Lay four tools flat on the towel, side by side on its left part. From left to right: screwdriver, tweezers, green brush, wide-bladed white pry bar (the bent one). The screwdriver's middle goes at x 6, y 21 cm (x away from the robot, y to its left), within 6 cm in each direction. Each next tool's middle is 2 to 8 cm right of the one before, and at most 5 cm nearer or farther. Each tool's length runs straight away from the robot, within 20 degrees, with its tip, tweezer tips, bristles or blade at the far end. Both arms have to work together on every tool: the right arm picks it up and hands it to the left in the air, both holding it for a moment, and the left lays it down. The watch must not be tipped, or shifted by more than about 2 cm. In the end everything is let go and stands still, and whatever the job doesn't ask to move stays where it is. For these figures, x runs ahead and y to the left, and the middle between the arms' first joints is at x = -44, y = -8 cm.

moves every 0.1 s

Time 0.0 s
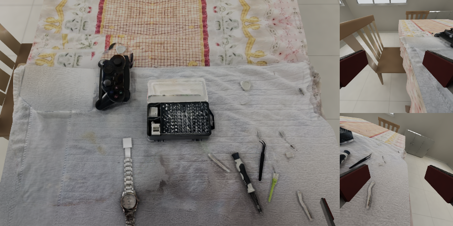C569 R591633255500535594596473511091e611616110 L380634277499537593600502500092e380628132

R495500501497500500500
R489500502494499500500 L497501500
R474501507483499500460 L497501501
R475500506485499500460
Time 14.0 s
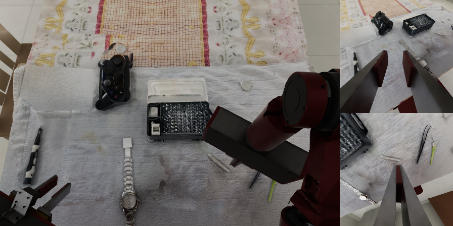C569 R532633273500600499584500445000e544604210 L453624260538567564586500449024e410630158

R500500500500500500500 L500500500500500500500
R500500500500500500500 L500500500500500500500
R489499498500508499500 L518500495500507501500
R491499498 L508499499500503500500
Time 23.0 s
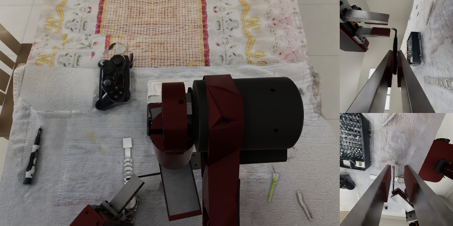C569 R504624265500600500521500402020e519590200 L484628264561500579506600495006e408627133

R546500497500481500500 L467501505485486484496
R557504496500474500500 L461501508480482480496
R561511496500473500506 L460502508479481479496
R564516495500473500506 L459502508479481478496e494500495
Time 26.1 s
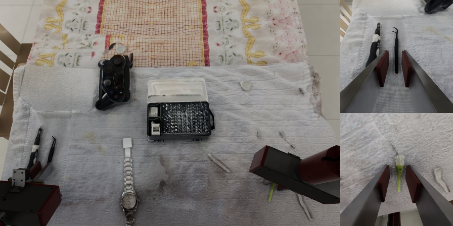C569 R563657265499600500591501458026e563620196 L424654275507567574600499491020e423625144

R501504500 L500472492
R500502500500499499473 L500478494
R500501500500499499473 L501487495
R499500500500499499489 L500494498
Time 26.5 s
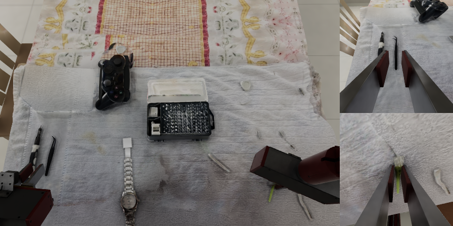C569 R563657265500600500591500458011e563620195 L424645272507567574600499491020e426624144

R500499500500500500489
R500500500500500500489
hold
R500495500 L501497500
R500491500 L501493500
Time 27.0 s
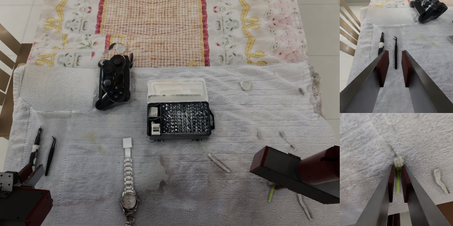C569 R563657265500600500591500459011e563620196 L424644272507567574600499491020e427623144

R495474500499501500490 L513480496500505500500
R490458500500502500490 L526468493500510500500
R471455501501507500490 L541464490500516500500
R454456500500511500490 L552463487500521500500
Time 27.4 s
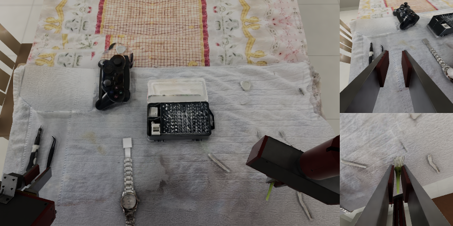C569 R557643265501600500588499453011e559615202 L434633269517567572597500476020e429623148

R442468500500513501490 L557471485500523500500
R438482499500514501490 L557481486500523499500
R436491498500514500490 L556491485500523499500
R437497499500514500490 L556497485500523500500
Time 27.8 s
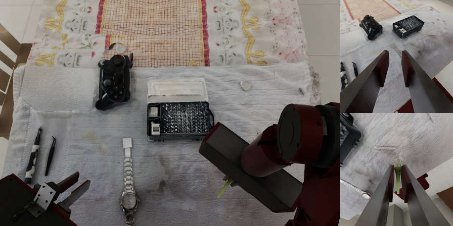C569 R532634264500600499576499435011e540606203 L459624262542567562583499445020e430623156

R437498499500514501490 L554499485500522500500
R437498499501514500490 L552499486500521500500
R445499498500511500490 L542503491500516500500e494502515
R453499498500510500490 L533506497500511500500e494502512
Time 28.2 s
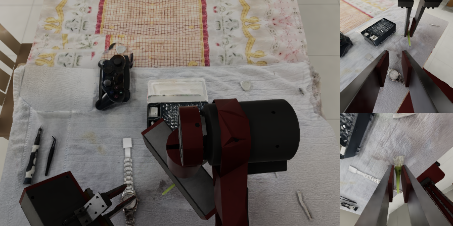C569 R504634264500600499559499419011e523596198 L483624256559567545561499421020e428624162

R470499499500506500490 L521508501500506500500
R483498499500502500490 L512508505
R494499500 L505505503
L501501501
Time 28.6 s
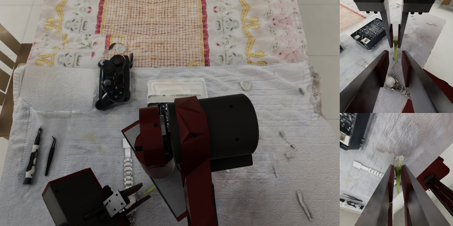C569 R497633264500600499556499417011e520593198 L488627257561567542558499418020e428624164

hold
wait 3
L503503501
L504505503
L507509505
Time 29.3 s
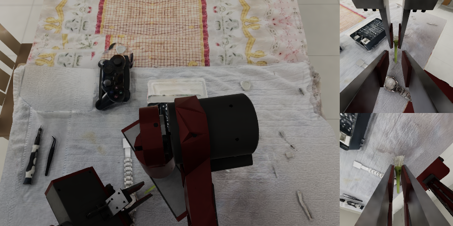C569 R497633264500600499556499417011e520593198 L489628258561567543558499419020e428624164

L510513507
L508509505
L504504503
L501502501500500500480
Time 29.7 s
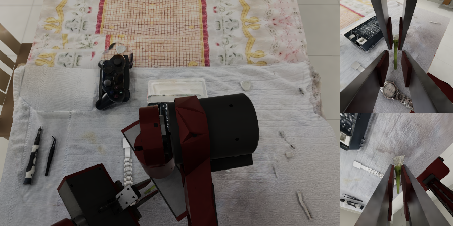C569 R497633264500600499555499417011e520593198 L491632260561567543558499419012e428624164

L500500500500500500480
hold
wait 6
R500500500500500500518
R500500500500500500518
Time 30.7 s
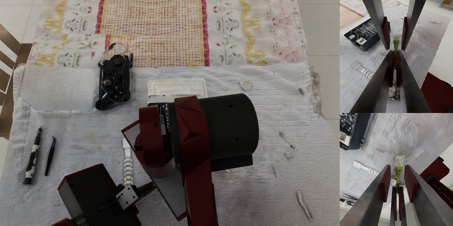C569 R497633264500600499556499417025e520593198 L492632260561567543558500418004e428624164

R502497501500501500506
R504493502 L499500499
R506489504 L495500497
R508487504 L491500496500499500498
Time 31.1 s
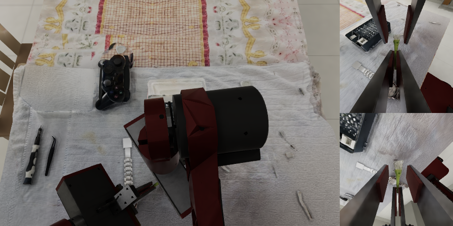C569 R498631265500600499556499417028e520592199 L491631260561567543558499419004e427624164

R520490501500494500500 L478501501500492500498
R530495497500488500500 L467501506500486500498
R545499493500483500500 L453503512500478500498
R557501490500478500500 L443504517500471500498
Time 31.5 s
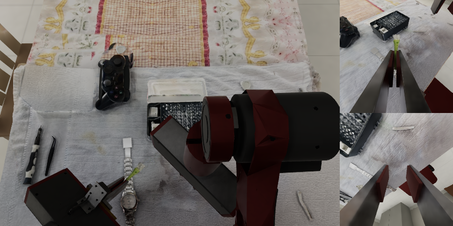C569 R514627263500600500573500432028e529599202 L474632263548567557577500437004e428624155

R562503489500477500500 L440511519500468500498
R563504489500477500500 L440517519500468500498
R563509489500476500500 L440522518500469501498
R563514489500476500500 L441525518500469501498
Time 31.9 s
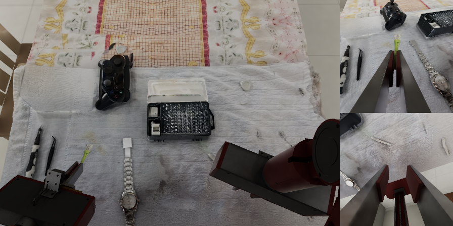C569 R541630258500600500593500464028e548610203 L448640273515566573598499480004e435620146

R564517489500477499500 L453525515500476500498
R564517489500477499500 L464525511500482500498e508495501
R562518489500477500500 L477524506500489500498
R560518489500478500500 L490523503500495501498
